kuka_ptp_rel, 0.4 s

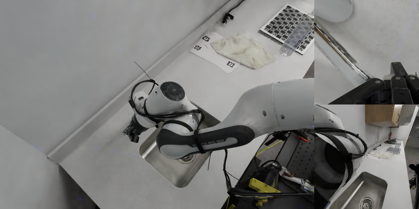R joints 36 53 -8 -78 22 155 -21, 731 415 128, 35 27 -90, -59 81 2, 0. Camera 448 597 892, 32 -40 -86, -77 -64 1

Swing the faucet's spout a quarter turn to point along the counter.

PTP_REL {A1 -0.18, A2 -0.06, A3 0.34, A4 -0.23, A5 -0.33, A6 0.44, A7 0.22}
GRIP(0.4)
